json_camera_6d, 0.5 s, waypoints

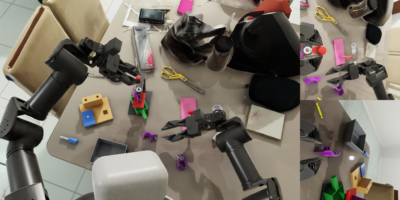R 63 150 1148, -90 26 36, -9 -90 42, 32. L -48 -83 1027, 75 37 55, -14 90 -42, 19. Camera 1164, 1 -42 -91
{"right": {"position": [0.063, 0.150, 1.148], "rotation": [-0.437, -0.348, -0.829, -0.089, -0.901, 0.425], "gripper": 0.032}, "left": {"position": [-0.048, -0.083, 1.027], "rotation": [0.652, -0.233, -0.721, -0.139, 0.899, -0.415], "gripper": 0.019}}

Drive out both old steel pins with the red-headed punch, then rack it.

{"right": {"position": [0.071, 0.142, 1.136], "rotation": [-0.439, -0.338, -0.833, -0.088, -0.906, 0.414], "gripper": 0.034}, "left": {"position": [-0.048, -0.083, 1.027], "rotation": [0.652, -0.232, -0.722, -0.139, 0.899, -0.415], "gripper": 0.000}}
